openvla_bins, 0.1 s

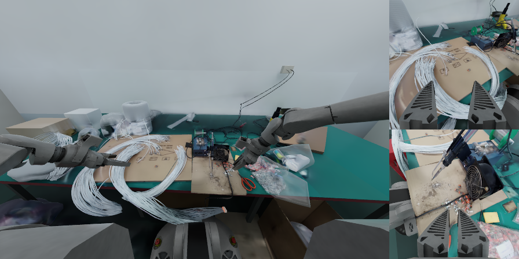R 249 228 674, -33 70 64, 41 -50 76, 26. L -409 172 607, 34 34 88, 88 23 -42, 119. Base. Camera 586, 1 -88 -47

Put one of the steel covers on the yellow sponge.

122 127 128 127 118 118 37 128 128 128 128 128 128 253 128 128 128
